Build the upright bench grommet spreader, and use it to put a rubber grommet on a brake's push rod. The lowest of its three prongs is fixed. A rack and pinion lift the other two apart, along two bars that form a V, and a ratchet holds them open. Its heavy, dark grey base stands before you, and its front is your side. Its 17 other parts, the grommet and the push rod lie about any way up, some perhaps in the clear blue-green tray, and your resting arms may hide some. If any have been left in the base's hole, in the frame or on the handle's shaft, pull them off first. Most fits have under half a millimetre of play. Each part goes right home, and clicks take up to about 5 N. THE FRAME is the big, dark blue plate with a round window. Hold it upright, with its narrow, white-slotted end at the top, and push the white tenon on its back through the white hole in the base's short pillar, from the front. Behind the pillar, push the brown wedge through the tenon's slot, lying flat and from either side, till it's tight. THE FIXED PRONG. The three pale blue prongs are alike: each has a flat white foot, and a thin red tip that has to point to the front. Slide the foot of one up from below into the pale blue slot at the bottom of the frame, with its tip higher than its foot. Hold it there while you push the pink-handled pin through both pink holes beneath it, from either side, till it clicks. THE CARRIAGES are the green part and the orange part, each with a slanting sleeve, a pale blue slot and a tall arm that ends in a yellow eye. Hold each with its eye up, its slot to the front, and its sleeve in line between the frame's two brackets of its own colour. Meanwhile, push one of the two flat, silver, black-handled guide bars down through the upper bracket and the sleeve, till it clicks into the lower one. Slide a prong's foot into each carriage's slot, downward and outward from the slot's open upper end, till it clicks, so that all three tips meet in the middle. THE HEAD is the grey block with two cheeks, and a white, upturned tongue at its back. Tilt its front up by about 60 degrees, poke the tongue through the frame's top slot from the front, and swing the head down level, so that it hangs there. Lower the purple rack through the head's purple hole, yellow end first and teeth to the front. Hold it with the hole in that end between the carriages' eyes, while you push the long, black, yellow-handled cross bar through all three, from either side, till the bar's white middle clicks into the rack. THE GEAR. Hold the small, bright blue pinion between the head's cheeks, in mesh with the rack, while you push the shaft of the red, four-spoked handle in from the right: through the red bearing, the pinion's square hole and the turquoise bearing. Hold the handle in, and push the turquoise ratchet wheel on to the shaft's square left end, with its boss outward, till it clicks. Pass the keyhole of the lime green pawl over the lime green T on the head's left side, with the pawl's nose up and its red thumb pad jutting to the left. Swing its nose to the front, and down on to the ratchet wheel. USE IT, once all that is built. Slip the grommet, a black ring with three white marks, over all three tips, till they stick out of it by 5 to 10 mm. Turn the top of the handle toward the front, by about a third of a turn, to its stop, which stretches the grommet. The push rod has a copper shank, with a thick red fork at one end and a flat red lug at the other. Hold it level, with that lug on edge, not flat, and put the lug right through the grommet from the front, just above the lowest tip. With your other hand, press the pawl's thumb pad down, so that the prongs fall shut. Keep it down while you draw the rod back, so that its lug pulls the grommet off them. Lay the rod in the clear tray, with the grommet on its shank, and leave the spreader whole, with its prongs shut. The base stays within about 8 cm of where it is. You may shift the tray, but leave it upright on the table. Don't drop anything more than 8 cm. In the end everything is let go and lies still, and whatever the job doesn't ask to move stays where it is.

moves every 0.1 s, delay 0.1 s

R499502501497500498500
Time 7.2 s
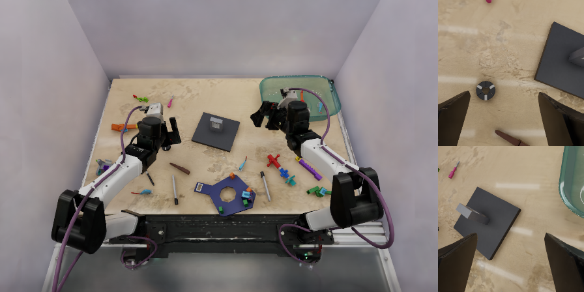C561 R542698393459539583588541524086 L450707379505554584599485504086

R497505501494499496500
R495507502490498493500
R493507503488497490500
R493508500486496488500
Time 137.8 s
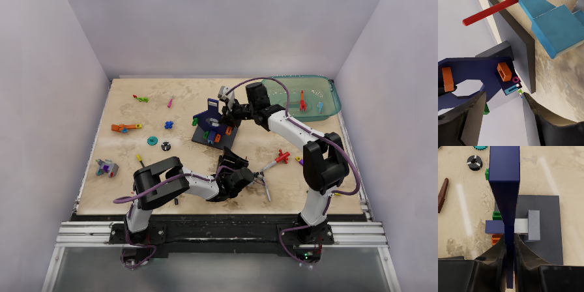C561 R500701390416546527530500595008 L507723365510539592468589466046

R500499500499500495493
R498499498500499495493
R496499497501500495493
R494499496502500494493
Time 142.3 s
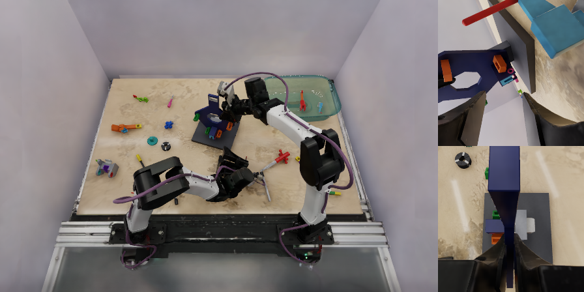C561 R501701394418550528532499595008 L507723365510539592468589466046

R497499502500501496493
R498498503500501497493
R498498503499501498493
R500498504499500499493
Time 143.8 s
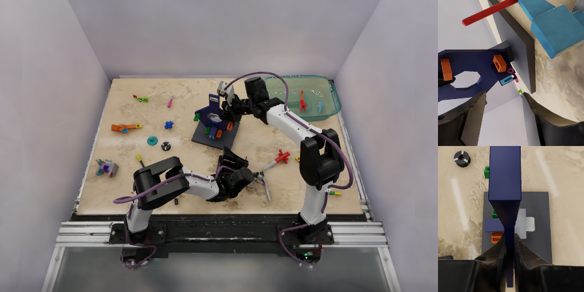C561 R502701395418550528532499595008 L507723365510539592468589466046

hold
hold
R502500502502500501493
R504500504502500502493
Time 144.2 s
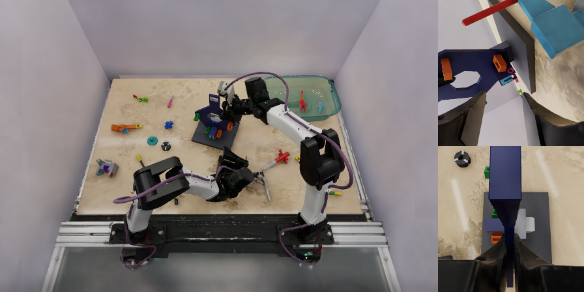C561 R502701395418550528531499595008 L507723365510539592468589466046

R504500503503500503493
R503500502503501502493
R503500502503502502493
R503500503501503501493
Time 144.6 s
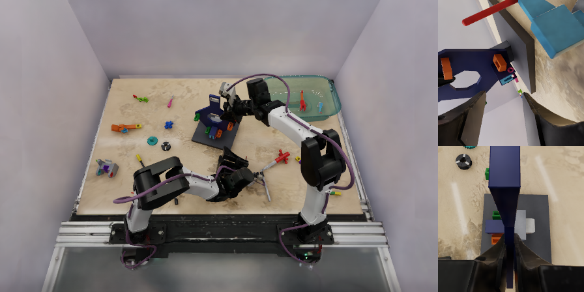C561 R502701394416546528531498595008 L507723365510539592468589466046

R503500504
R503499505498502500493
R503499506497502499493
R503499507497501498493
R503498507497500497493
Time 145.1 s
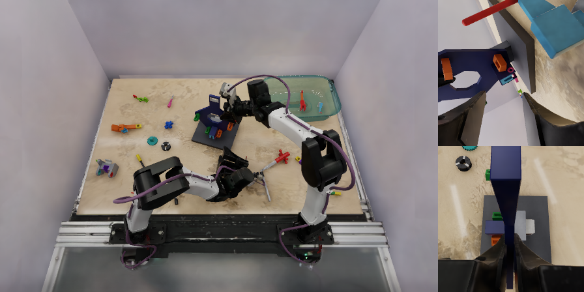C561 R502701394416545529531497595008 L507723365510539592468589466046

R502498507497499496493
R501499505497499495493
R500499504499500494493
R498499503500501494493
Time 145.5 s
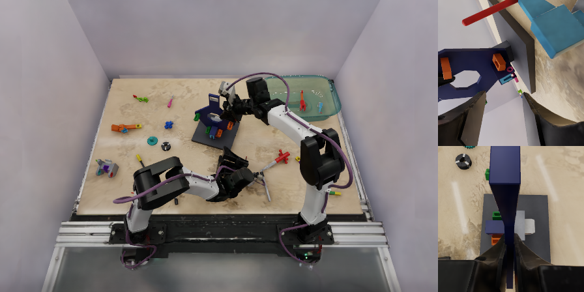C561 R502701395416548527530498595008 L507723365510539592468589466046

R496499502500502494493
R496499503500502494493
R496498504500503495493
R498498505499503496493
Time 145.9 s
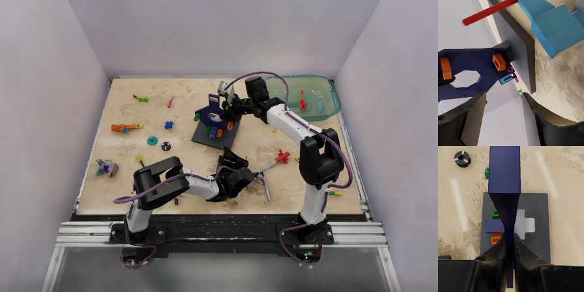C561 R502701395418550527530498595008 L507723365510539592468589466046

R498498506498503498493
R500498506498502499493
R501498506499501500493
R501498505
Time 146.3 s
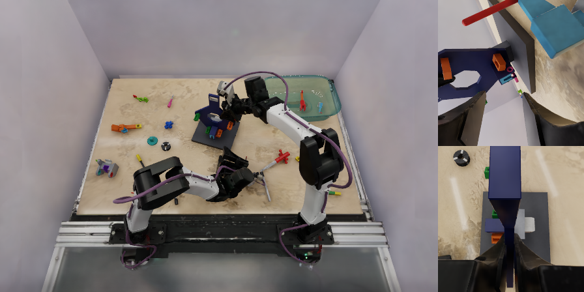C561 R502701395418551527531498595008 L507723365510539592468589466046

R502499504501501502493
R502499504
R502499504
R501499504
R501499504
R501499504
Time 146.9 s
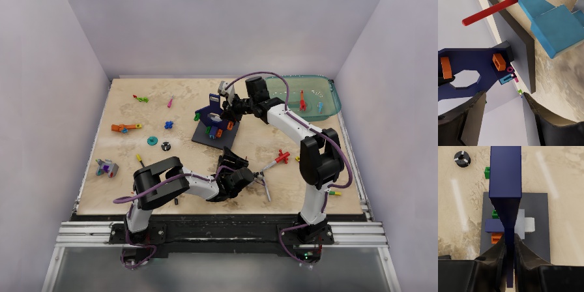C561 R502701395417549527530498595008 L507723365510539592468589466046

R501499504
R501499504
R501499503
R501499503
R501499503
R501499503
R501499503
R501499503
R501499503
R501499503
R501499503
R500499502
R500500501
R500500501500500500514
R500500501500500500513
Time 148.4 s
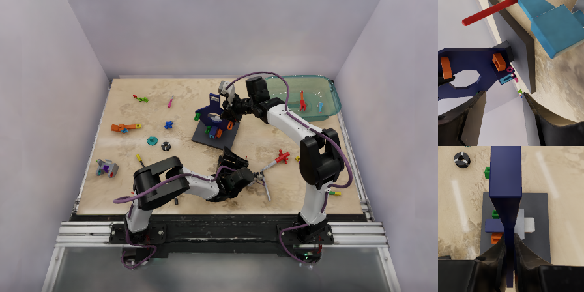C561 R502701395417549528531499595008 L507723365510539592468589466046

R500500501500500500511
R499503494496499500500
R499503494496499500500
R499503494496499500500
R504500493496499500500
R509498491496499500500
R513495489496499500500
R518492488496499500500
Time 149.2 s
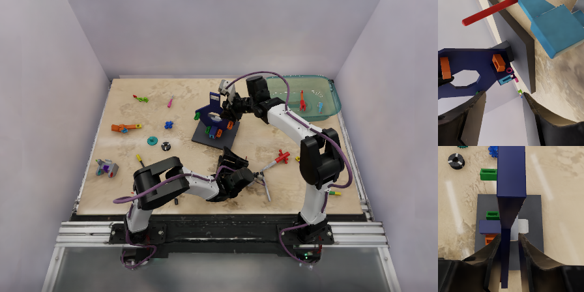C561 R502700397418548530532495595021 L507723365510539592468589466046

R517493488496499499500
R520492487496500499500
R522491486496501498500
R523491486496502498500
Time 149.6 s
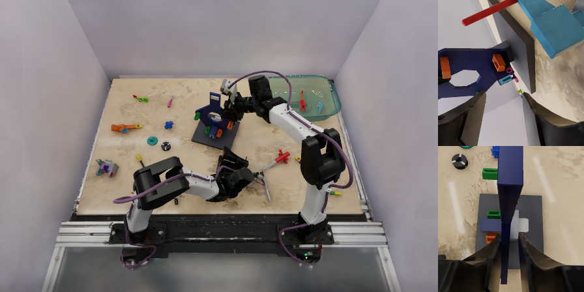C561 R503699397416547528530496595021 L507723365510539592468589466046

R520492487496502498500
R519494487495502498500
R519495487495502497500
R520495487495502497500
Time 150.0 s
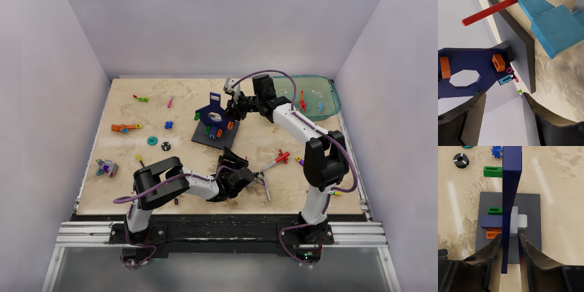C561 R506697396416546528529495595021 L507723365510539592468589466046

R521495486495502497500
R519497487495502498500
R516499488495502498500
R514500489494502498500
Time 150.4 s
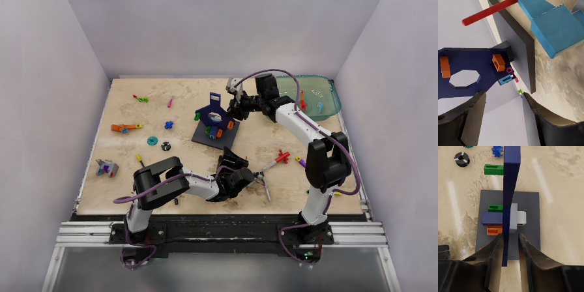C561 R508695395416546528529494595020 L507723365510539592468589466046

R512501489494502498500
R512501489494502498500
R512501489494502498500
R512501489494502498500
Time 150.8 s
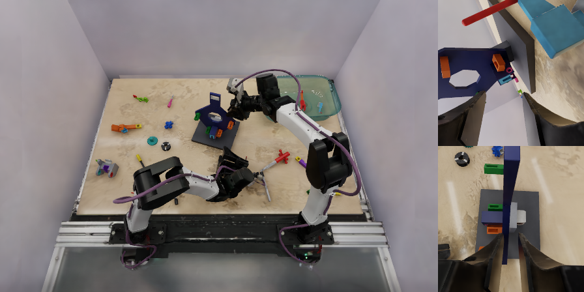C561 R509695395416546529529494595020 L507723365510539592468589466046

R508503491495502498500
R499508486493499498500
R488515480491495499500
R485517480491494499500
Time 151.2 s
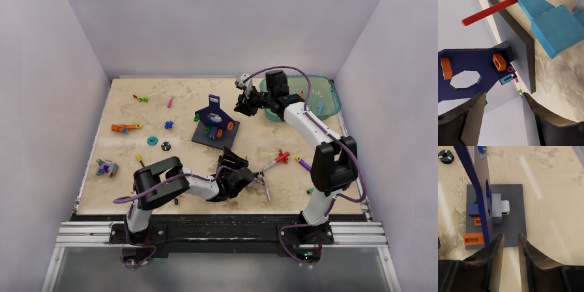C561 R516691398420547537537491592020 L507723365510539592468589466046

R487514484493495500500
R491509491495496501500
R495506497497498501500
R497504500
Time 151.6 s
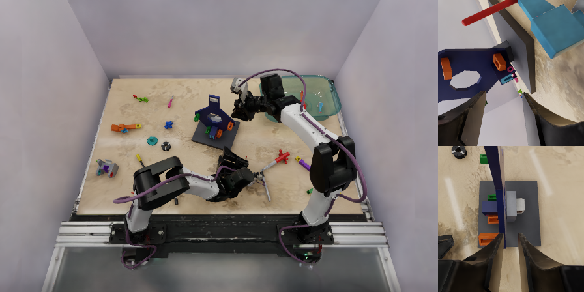C561 R513694393419550531533495594020 L507723365510539592468589466046

R498503501
R498503502
R499501502
R499499502
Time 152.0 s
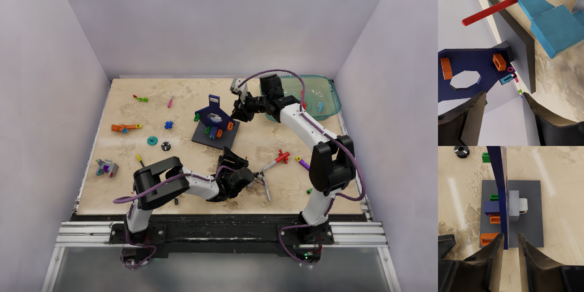C561 R513696393419550529532497595020 L507723365510539592468589466046

R500497502
R500496502
R500497502
R500497502
R500497502
R500497502 L493491508498499497500
R500497502 L487483516496498494500
R500497502 L478474523494496491500
R500497502 L471464528494494487500
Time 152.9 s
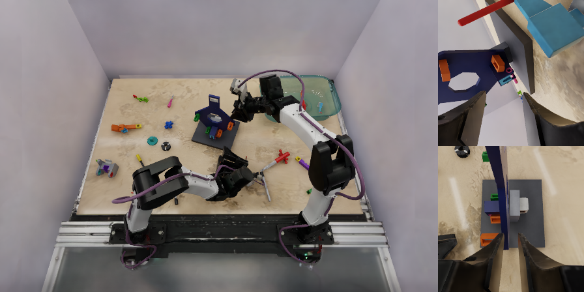C561 R513696393419550529532498595020 L506723366510541591468588464046

R500497502 L469461528493494485500
R500497502 L480473518495497488500
R500497501 L480477514494498489500
R500497501 L478478514493498488500
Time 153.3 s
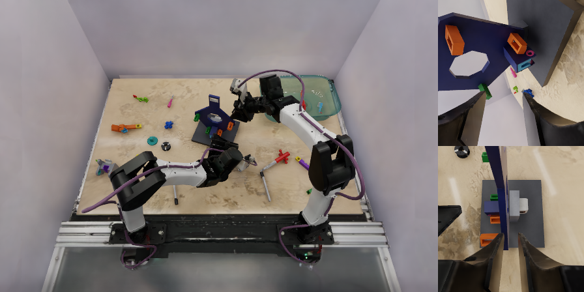C561 R512696393418550529532498595020 L497713374509544589481589458046

R500498501 L471472516493496486500
R500498501 L474472515495496487500
R500498501 L474471512496496486500
L475472509495497486500
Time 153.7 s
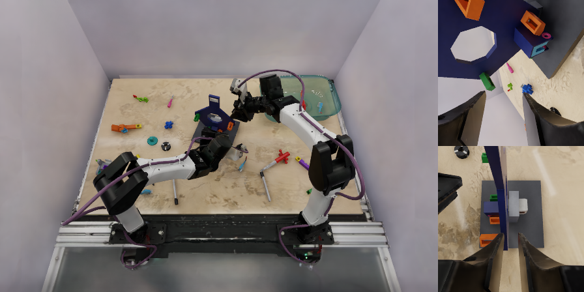C561 R512696393418550529532497595020 L489707379509548587491587452046

L470470510495497484500
L474472509497497486500
R502498496 L473471507497496485500
R504496493 L474473503497497485500
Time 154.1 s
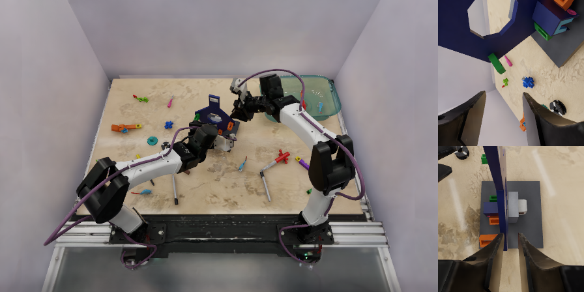C561 R512695393418550530532497595020 L479701381511551585502586448046

R506493490 L468471503496497484500
R506494489 L473472504498497486500
R501493480498500500500 L472471500499497485500
R495494471497500500500 L474473497498498484500
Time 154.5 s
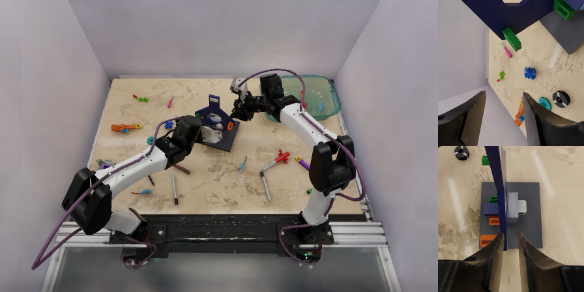C561 R512694393418549530532496595020 L469695382512553584514583446046

R490496464495500500500 L468470496498497483500
R490498469496500499500 L473473497499497485500
R487501468496502499500 L477475495500498486500
R486506467497503498500 L481478493500499486500
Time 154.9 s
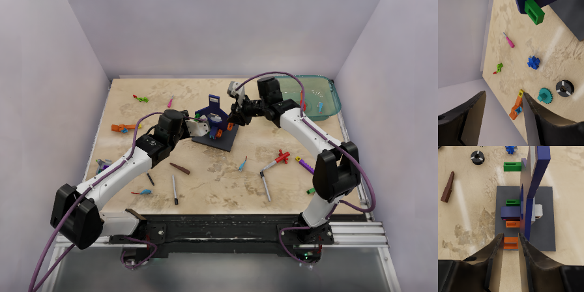C561 R508691385417548527530499595020 L459689381514553584526580445046

R481510460496504498500 L477476492500498485500
R484506468498504499500 L479476493501498487500
R483508474500505500506 L489482495501499490500
R483512478501507501506 L500488498501501493500
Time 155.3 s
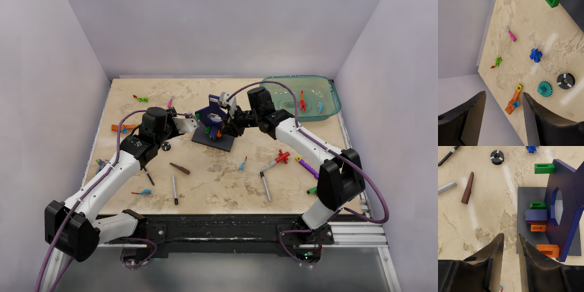C561 R502693374417550524529503596021 L452685379516552584535576446046

R481517477501507501505 L503492500501501495500
R476522476502507502507 L503491501501501496500
R476521481505509503507 L503490502502501496500
R485513491505509503505 L502490502502500496500
